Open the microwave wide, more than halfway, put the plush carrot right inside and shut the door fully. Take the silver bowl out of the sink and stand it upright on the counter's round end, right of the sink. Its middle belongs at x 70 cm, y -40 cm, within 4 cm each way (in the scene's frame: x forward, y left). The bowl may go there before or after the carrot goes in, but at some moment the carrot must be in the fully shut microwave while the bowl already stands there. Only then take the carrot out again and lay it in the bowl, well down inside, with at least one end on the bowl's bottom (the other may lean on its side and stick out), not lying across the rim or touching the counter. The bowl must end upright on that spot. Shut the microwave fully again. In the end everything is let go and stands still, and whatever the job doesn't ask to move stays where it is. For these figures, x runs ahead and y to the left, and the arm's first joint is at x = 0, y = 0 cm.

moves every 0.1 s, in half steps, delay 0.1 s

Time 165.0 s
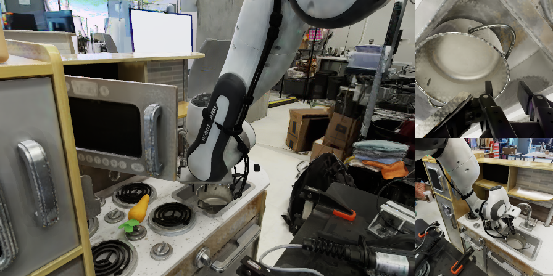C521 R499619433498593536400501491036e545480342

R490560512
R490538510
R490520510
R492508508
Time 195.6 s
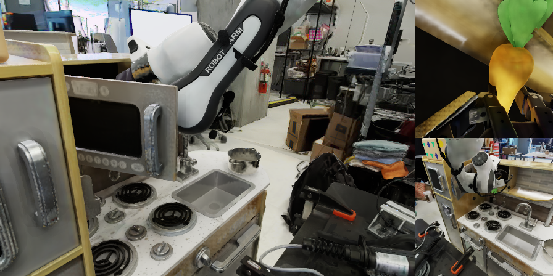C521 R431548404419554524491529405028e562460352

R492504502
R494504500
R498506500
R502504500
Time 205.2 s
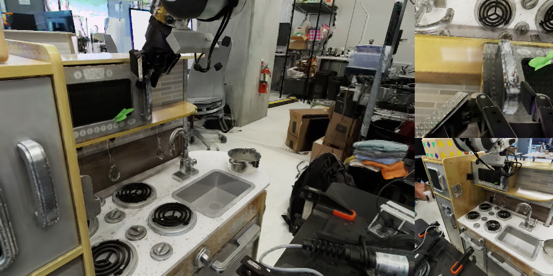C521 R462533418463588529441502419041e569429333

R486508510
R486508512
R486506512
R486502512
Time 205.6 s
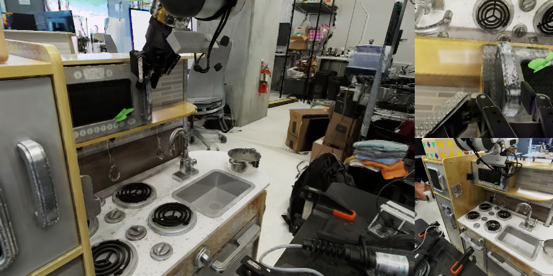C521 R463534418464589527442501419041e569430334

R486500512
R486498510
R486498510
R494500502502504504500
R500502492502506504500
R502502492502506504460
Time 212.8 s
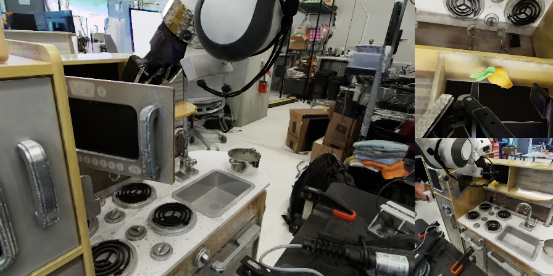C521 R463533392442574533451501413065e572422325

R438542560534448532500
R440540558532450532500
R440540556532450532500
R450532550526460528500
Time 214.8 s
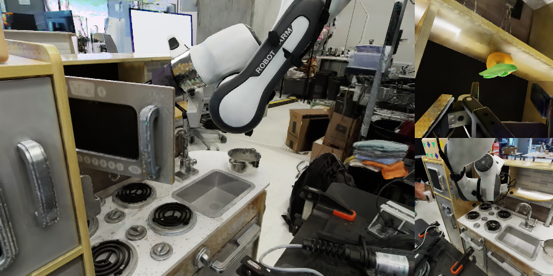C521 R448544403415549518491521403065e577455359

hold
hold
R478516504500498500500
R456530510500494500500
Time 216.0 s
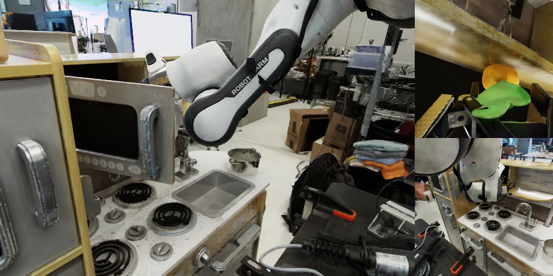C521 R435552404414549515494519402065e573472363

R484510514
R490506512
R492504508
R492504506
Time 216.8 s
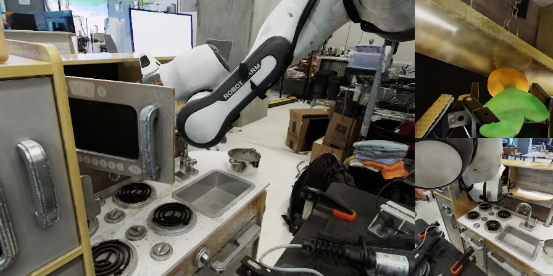C521 R432554406414549516493520402065e572476363

hold
hold
hold
hold
R500498500500500500460
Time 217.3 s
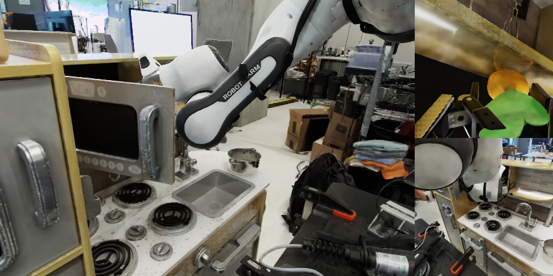C521 R432554406414549516494521402065e572477363

R500498500500500500460
R500498500500500500460
R502500500500500500460
R502500500500500500460
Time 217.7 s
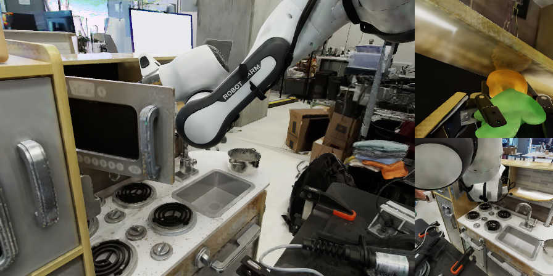C521 R432554406414549516494521402039e572477363

R502500500500500500466
R502500500500500500466
R502500500500500500466
hold
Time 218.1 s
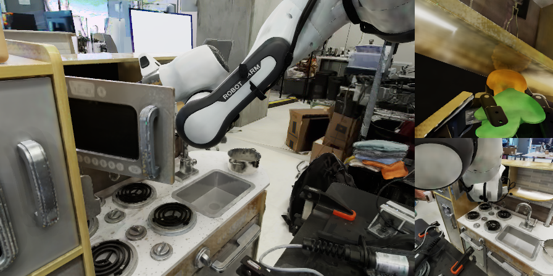C521 R432554406414549516494521402034e572476363

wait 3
R518478498500502498490
R536456494498502498490
R584446490490514488490
R630442484482524478490
R670444479474534468490
R696440473470538464490
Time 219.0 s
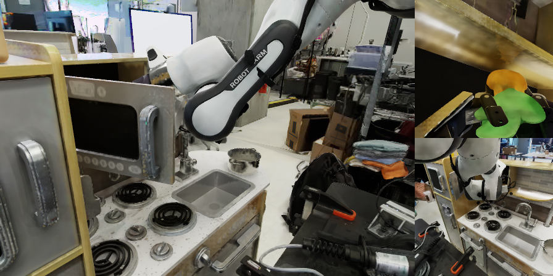C521 R439550406416552518489517402034e574465360

R712444475468544462490
R724456473466548460490
R722484495466554462490
R712504515466560466490
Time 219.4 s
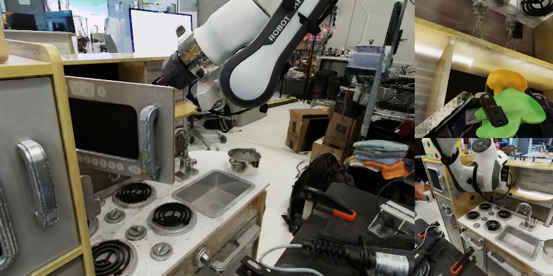C521 R462542406429566524473506404034e581440352

R690528541466566472490
R668546563468570478490
R648556578470570484490
R634562586472570488490
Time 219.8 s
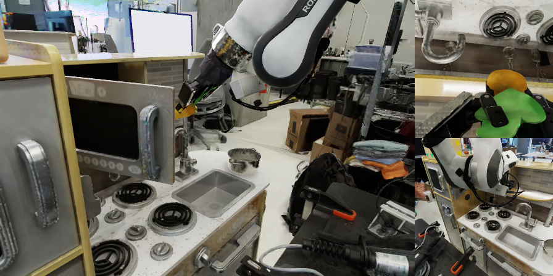C521 R489547415447579532445498416034e588429345

R624564592476570490490
R616564598480568490490
R604568606484566492490
R594574612486564492490
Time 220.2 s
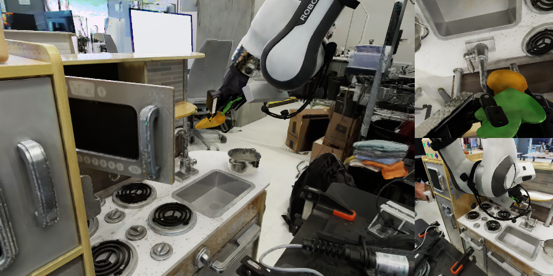C521 R510556430464585538421494440034e586430344

R588582618490562494490
R586588624494560494490
R582594628500556494490
R578596632504554494490
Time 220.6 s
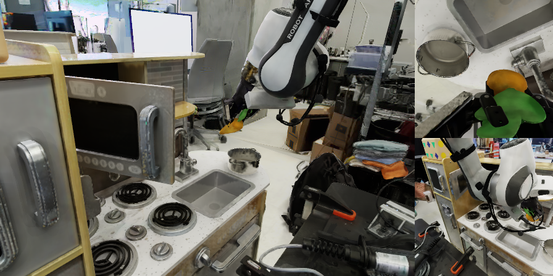C521 R526566446480588543406495466034e580436348

R570596630506552494490
R566594628506548494490
R550578608506540496490
R536564592506532498490
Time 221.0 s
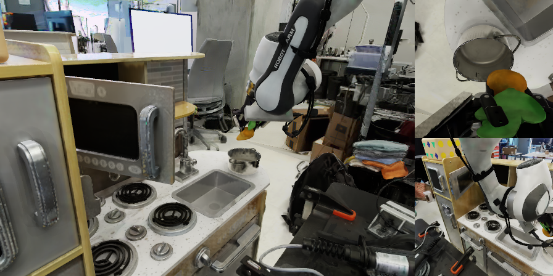C521 R539578463494588547401499489034e572449353

R518542562504522498490
R506526538502514500490e476546506
R500514520502510500490
R498508510500506500490
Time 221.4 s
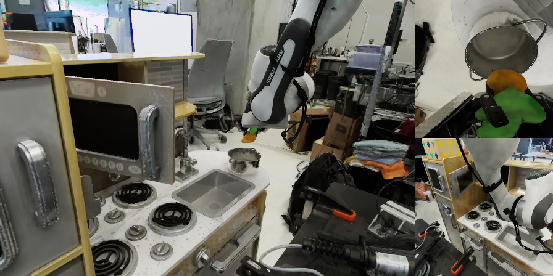C521 R542584471499587550400500499034e570459357

R500506504
R504508504
R508506504
R506506502
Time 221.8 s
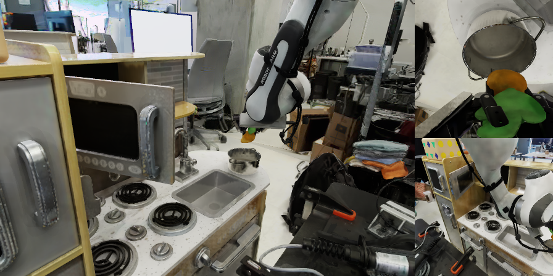C521 R541584472500587550400500500034e568460356

R502504500
hold
hold
hold
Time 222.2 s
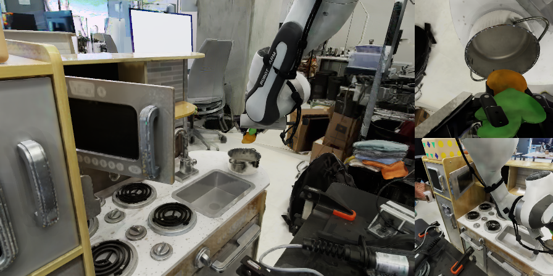C521 R542585472501587550400500501034e568461356

hold
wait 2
R500524502498500500490
R498548506494500500490
R498574508494500500490
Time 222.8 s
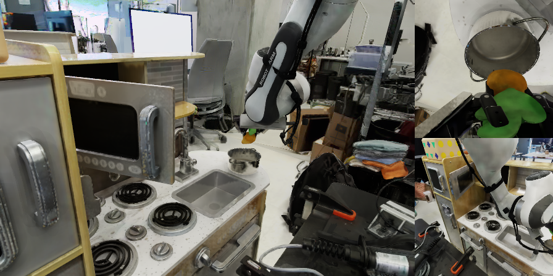C521 R542586472501587549400501501034e567462356

R494592512
R494594512
R492588512
R490570512
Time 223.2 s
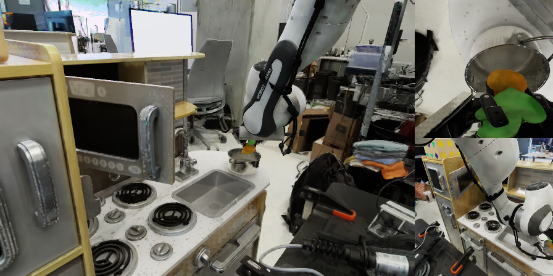C521 R543597472503588547400503501034e567469359

R488554514500500506490
R488532514502502508490
R490516512502502508490
R492506510502502508490
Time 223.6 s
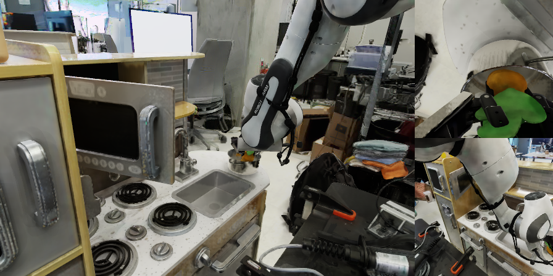C521 R543605472503589546400504500034e567477360

R492502508500502508490
R494502506500502508490
R494502504500502506490
R496502504
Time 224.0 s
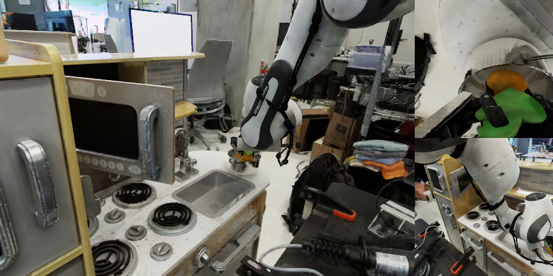C521 R542605473502589546400502501034e567478360

R498502502
R496502500
hold
hold
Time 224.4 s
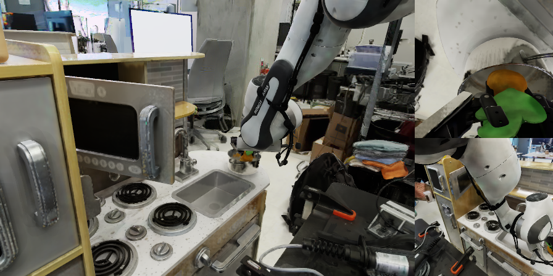C521 R542606473501589546400501501034e568478361

hold
hold
hold
R502500500500500500516
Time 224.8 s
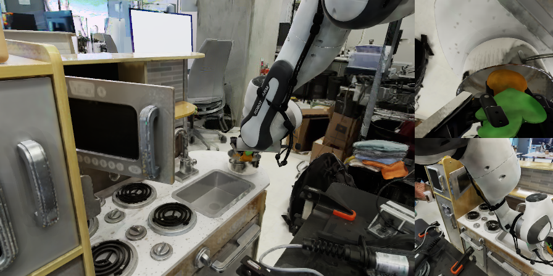C521 R542606473501589546400500501034e568478361

R502500500500500500516
R502500500500500500516
R502500500500500500509
hold
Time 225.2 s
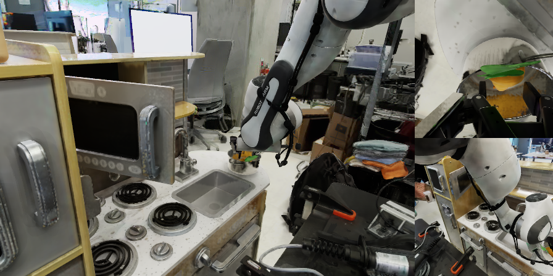C521 R542606474501589547400501501050e568478361

hold
hold
hold
hold
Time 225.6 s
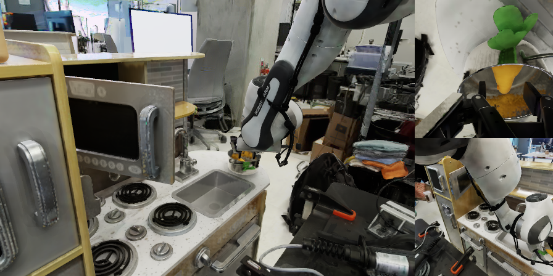C521 R542606474501588547400500501050e568478361

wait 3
R500470498
R502440496
R502390484
R504348472
R492332428492494496500
R480334384486488492500
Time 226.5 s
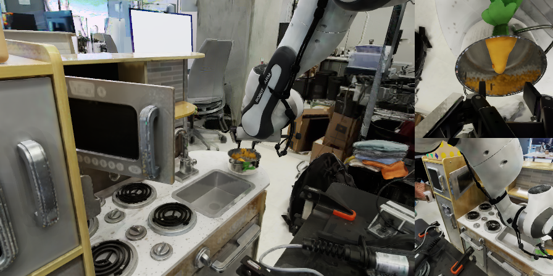C521 R540593476499587549400499501050e569470359

R470356338480484488500
R461374310478480488500
R463386300476480486500
R469390300476480486500
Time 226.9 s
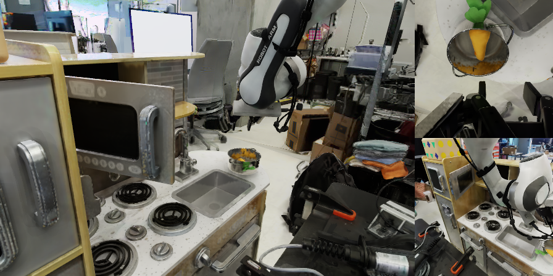C521 R531573462497589546400500493050e568448350

R475388304478480486500
R479386310480480486500
R479386314482480488500
R479388316482482488500
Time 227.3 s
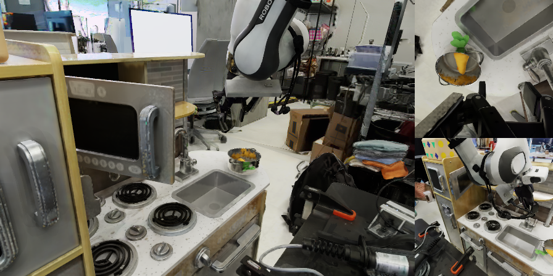C521 R521558438496592538402503482050e570430335

R475392318484484490500
R473396318488486492500
R469398320490490496500
R469402320492492496500
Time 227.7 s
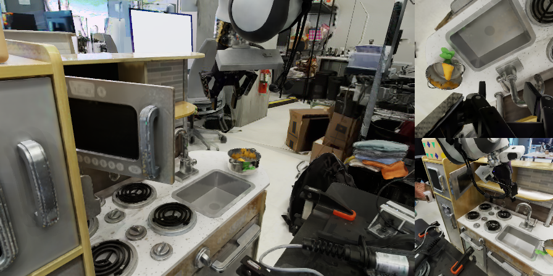C521 R512543415496594533404506473050e577418321

R467406322492494498500
R465408324494496500500
R461410326496496502494
R461412328498498502494
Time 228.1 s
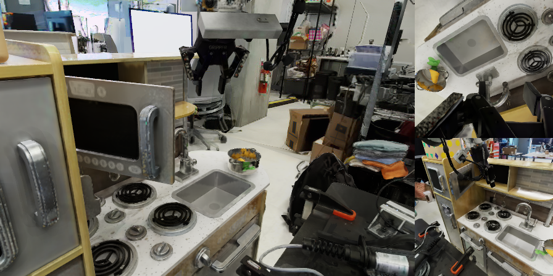C521 R503531395494595531405505469050e584411310

R461416330498500502494
R461418332
R461438330500510500500
R459456328500520500500
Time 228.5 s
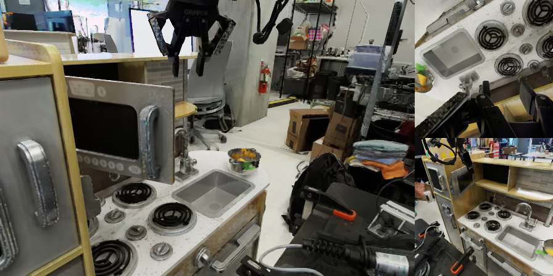C521 R491516369491594532406502467041e593407300

R459488334500534500500
R460512342500544500500
R468522378500542500500
R472526408500536498500
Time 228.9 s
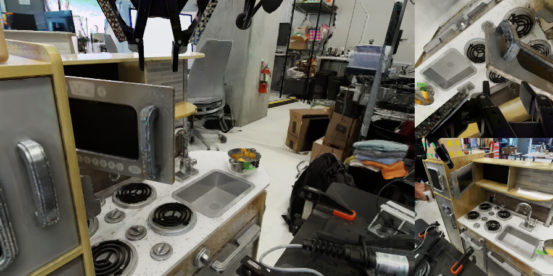C521 R483513343493594534402499481041e595406295

R486522452500524496500
R496514482498516494500
R504508498498508494500
R508504500498506494500
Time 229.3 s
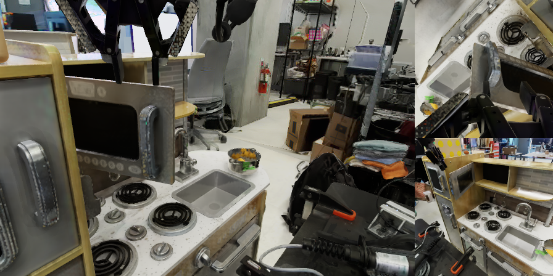C521 R479515335495594535400498492041e591407294

R510504500498504494500
R512504500498504494500
R508504498
R506504496
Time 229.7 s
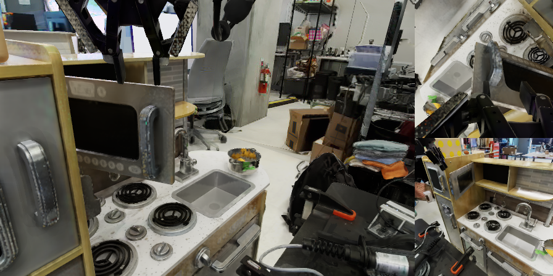C521 R479516335497594535400499493041e590407295

R502502494
R500502494
R500502494
R500500494
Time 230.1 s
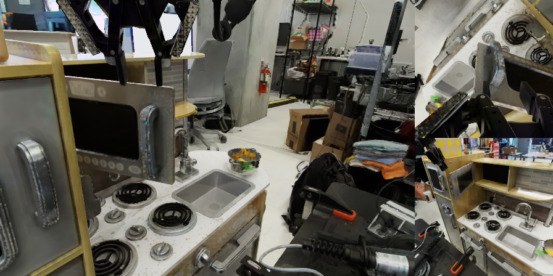C521 R480516335499594535400501494041e590407295

hold
hold
hold
hold
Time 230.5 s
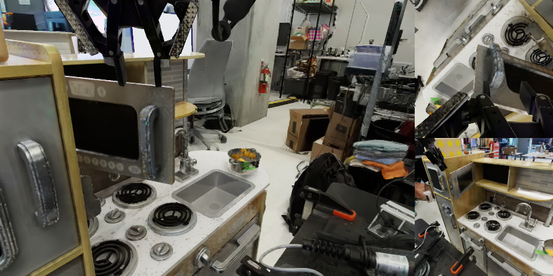C521 R480516335499594534400501495041e589407295

hold
R500518508
R500536512
R498560518
R496576520
R494582518
R496580518
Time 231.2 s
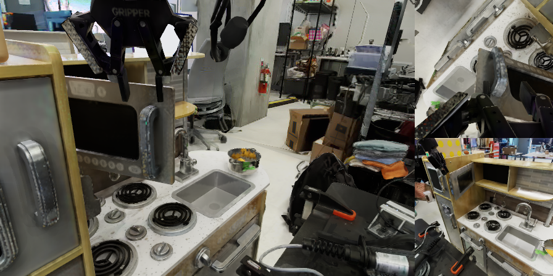C521 R480521336500595533400502495041e587408296

R502564528504494504500
R508546540504490506500
R518520564504482506500
R526502582504474506500
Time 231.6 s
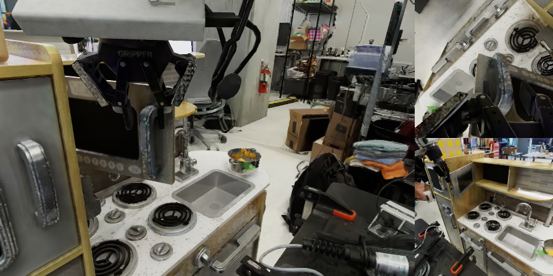C521 R480532339500595532400502493041e581410298

R530492620504462504500
R534486650504452504500
R529486672506444506500
R519490680508442506500
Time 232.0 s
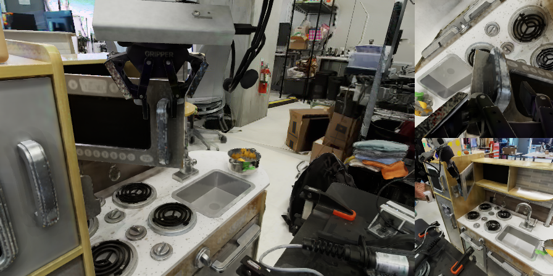C521 R483532357494594533403502477041e582410302

R497496676510442508500
R473504670510442508500
R441510666512442508500
R419516668512440508500
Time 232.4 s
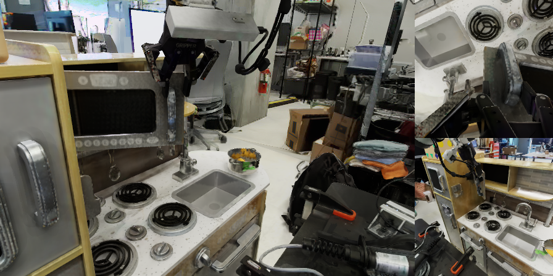C521 R485530384482593533412500452041e581412309

R410520650512446508500
R406524630510452508500
R414524602508462508500
R420522582506468510500
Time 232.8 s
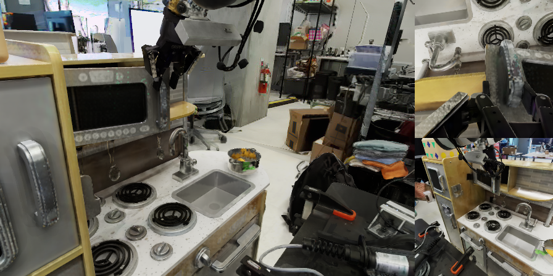C521 R475531405472591531427501432042e574419321

R428514564506474510500
R436508552504478510500
R446504542504482508500
R452500536502484506500
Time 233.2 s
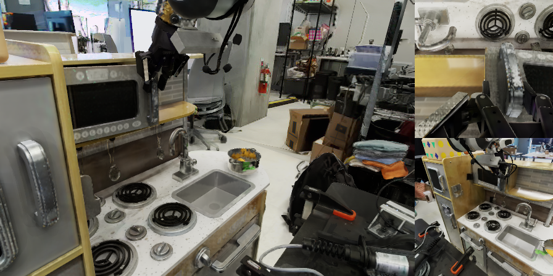C521 R468534413467590530435501424042e570425329

R460500528502488506500
R466500522500490504500
R474500516500492504500
R480500512500492504500
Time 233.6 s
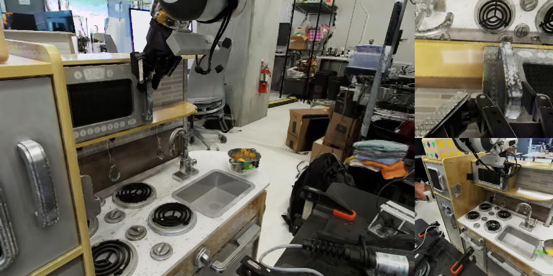C521 R463534418464589528440501420042e569430333

R484498510500494504500
R484496510500496504500
R484496510
R484496510
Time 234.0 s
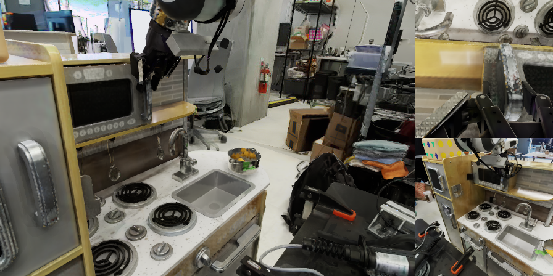C521 R463535418464589527441501420042e568430334

R484496510502496504500
R484496510502496506500
R484496510502496506500
R484496510502498506500
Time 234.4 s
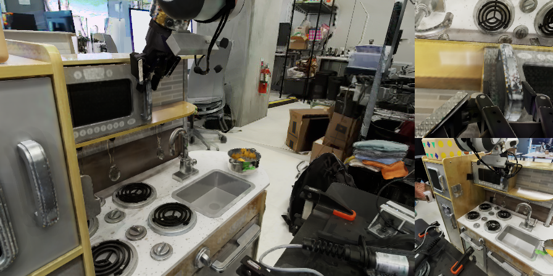C521 R463535418464589527441501419042e569430335

R482496510
R482496510
R484496510
R504492492502498504517
R524488474502498504517
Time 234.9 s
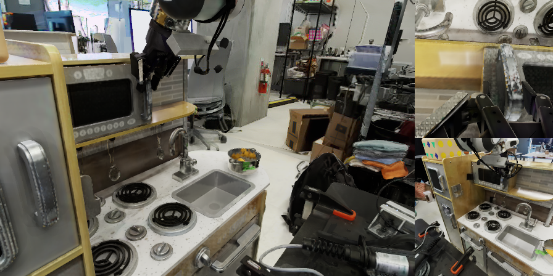C521 R463535418464589527441500419043e569430334

R562474446500500502515
R602460418498504498506
R630438404496508494500
R644418398492512488500
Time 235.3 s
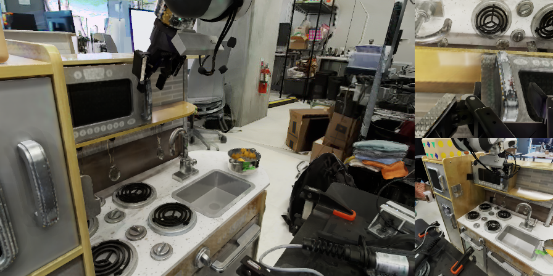C521 R467534414464590526440499420059e572426332

R632422406492512488500
R616434416492512488500
R584458438496510492500
R558480456498508496500
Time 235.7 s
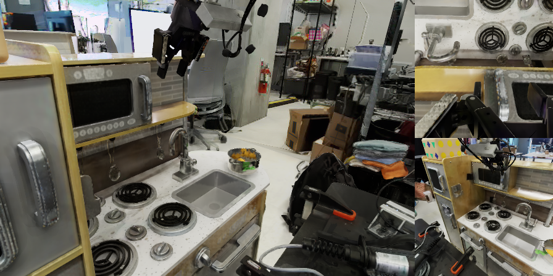C521 R480524405469592524438500422059e581416322

R540496470498506498500
R530504478
R524502482
R520500484
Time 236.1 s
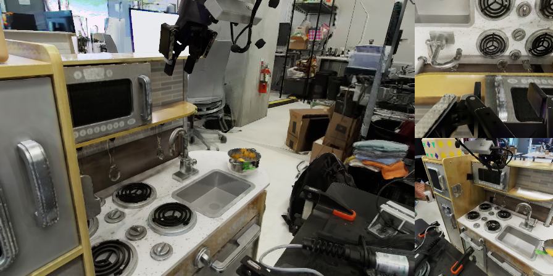C521 R484522402471593524436500423059e584413317

R518496486
R512494490
R508494494
R502496498
